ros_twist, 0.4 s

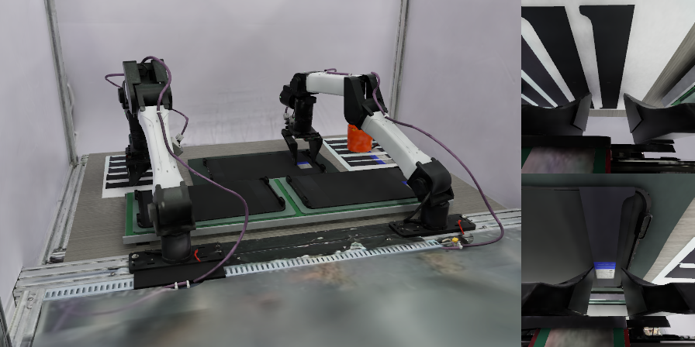R 466 -134 25, 10 1 -99, 2 -100 0, 56. L 444 389 25, 1 -6 -100, -100 -1 0, 64. Camera -914 343 565, 90 -22 -38, -24 -97 0

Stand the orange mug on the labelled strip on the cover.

right_twist: {linear: {x: 0.014, y: -0.039, z: 0.148}, angular: {x: 0.05, y: -0.29, z: -0.02}}
right_gripper: {position: 0.042}
left_twist: {linear: {x: 0.000, y: 0.000, z: 0.000}, angular: {x: 0.00, y: 0.00, z: 0.00}}
left_gripper: {position: 0.064}
